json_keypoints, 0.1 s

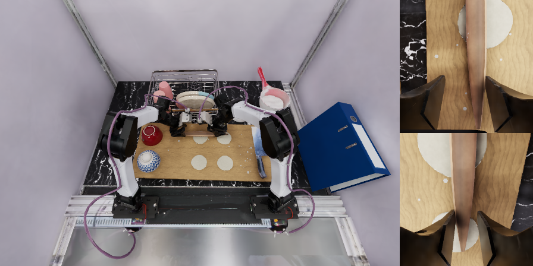R 361 -63 39, 2 46 -89, 100 1 2, 31. L 375 104 42, 4 -75 -66, -100 3 -9, 56. Camera -121 11 854, 51 1 -86, 0 -100 -1
{"right": {"points": [359.1, -118.6, 145.7, 335.6, -63.7, 38.5, 386.6, -63.2, 39.7]}, "left": {"points": [370.5, 193.6, 121.7, 337.2, 105.1, 38.6, 412.9, 102.6, 45.6]}}

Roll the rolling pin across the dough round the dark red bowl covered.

{"right": {"points": [368.9, -122.2, 143.1, 353.4, -69.1, 33.7, 403.4, -69.0, 38.1]}, "left": {"points": [379.2, 195.1, 124.0, 353.9, 105.9, 38.9, 428.8, 107.0, 49.1]}}
